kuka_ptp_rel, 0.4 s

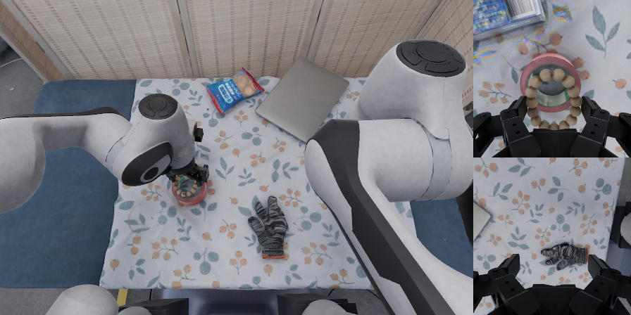R joints 1 -40 0 -154 0 112 44, 325 -242 300, -3 1 -100, -100 -4 3, 85. L joints 70 21 -86 -148 32 139 -76, 389 108 103, -9 1 -100, -21 -98 1, 67. Camera 120 -34 868, 40 0 -92, -3 -100 -1

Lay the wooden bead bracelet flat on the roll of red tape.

L: PTP_REL {A1 -0.24, A2 -0.78, A3 0.30, A4 -0.02, A5 -0.79, A6 0.57, A7 0.71}
L: GRIP(27.0)
